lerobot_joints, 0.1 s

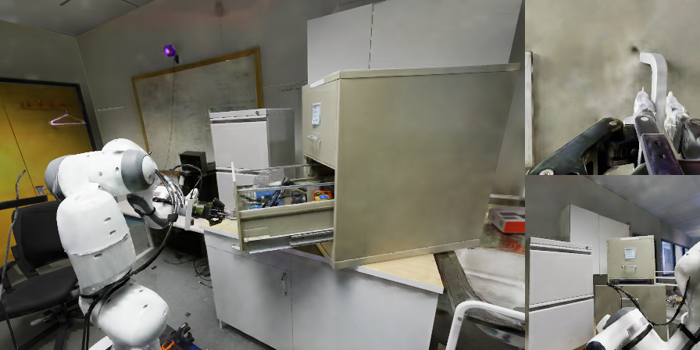R joints 5 -2 35 -133 -72 93 38, 497 90 220, 49 -83 -25, -18 18 -97, 12. Camera -153 -537 639, 80 54 -26, 54 -84 -6
{"j1.pos": 5.0, "j2.pos": -2.0, "j3.pos": 35.0, "j4.pos": -132.9, "j5.pos": -72.3, "j6.pos": 93.0, "j7.pos": 38.0, "grip.pos": 14}

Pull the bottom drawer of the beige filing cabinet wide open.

{"j1.pos": 6.1, "j2.pos": -3.6, "j3.pos": 36.1, "j4.pos": -134.8, "j5.pos": -71.3, "j6.pos": 92.7, "j7.pos": 39.7, "grip.pos": 63}
